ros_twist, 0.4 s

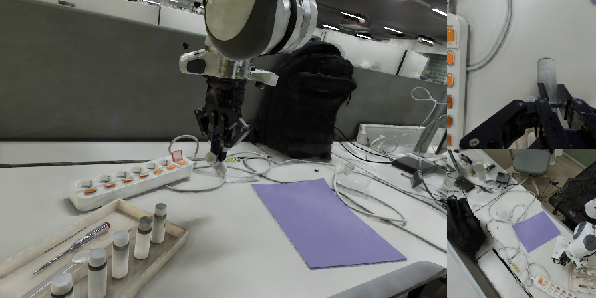R 526 62 156, 8 -13 -99, -90 -43 -2, 19. Camera 75 327 366, 80 -49 -36, -45 -87 18

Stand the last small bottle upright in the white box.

twist: {linear: {x: 0.034, y: 0.206, z: -0.001}, angular: {x: 0.95, y: 0.48, z: 0.02}}
gripper: {position: 0.000}
